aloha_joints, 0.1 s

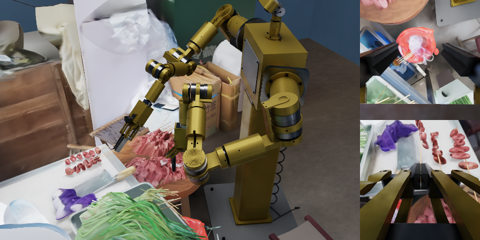R joints -37 102 60 -59 5 66 29, 607 102 241, 60 40 -70, 40 -90 -17, 0. L joints 15 69 -25 -110 -83 114 2, 335 255 220, 0 0 -100, -98 21 0, 77. Camera 497 1558 1369, -9 -82 -56, -99 11 0
[0.266, 1.207, -0.433, -1.919, -1.444, 1.987, 0.028, 0.85, -0.650, 1.772, 1.053, -1.027, 0.093, 1.157, 0.507, 0.00]

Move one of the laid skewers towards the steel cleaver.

[0.266, 1.207, -0.433, -1.919, -1.444, 1.987, 0.028, 0.85, -0.667, 1.768, 1.051, -1.017, 0.088, 1.128, 0.513, 0.00]
